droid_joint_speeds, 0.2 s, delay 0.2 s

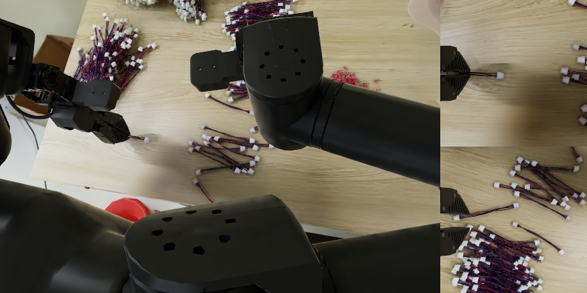R joints -41 -58 67 -142 23 65 79, 333 -146 62, 8 15 -99, 97 23 11, 18. L joints -101 63 -119 -145 56 73 -17, 244 219 30, 0 0 -100, -100 0 0, 3. Camera 52 -348 742, 23 41 -88, 21 -91 -37

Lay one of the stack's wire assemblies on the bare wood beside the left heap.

[-0.21, 0.23, 0.37, 0.21, 0.19, -0.21, 0.20, 0.84, 0.02, 0.00, 0.01, 0.00, -0.01, 0.01, -0.01, 1.00]
